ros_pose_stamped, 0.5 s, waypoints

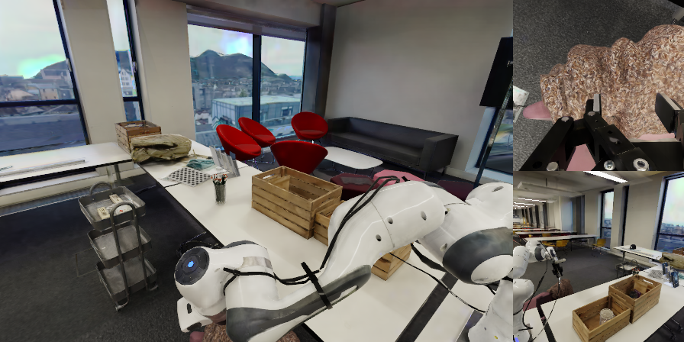R 457 563 124, 18 -37 -91, -88 -48 1, 58. Camera 52 814 751, 74 -57 -36, -61 -79 1
pose: {position: {x: 0.4572, y: 0.5634, z: 0.1239}, orientation: {x: 0.841, y: -0.499, z: 0.177, w: 0.114}}
gripper: {position: 0.0581}

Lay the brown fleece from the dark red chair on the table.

pose: {position: {x: 0.4826, y: 0.5361, z: 0.0547}, orientation: {x: 0.842, y: -0.482, z: 0.210, w: 0.123}}
gripper: {position: 0.0580}
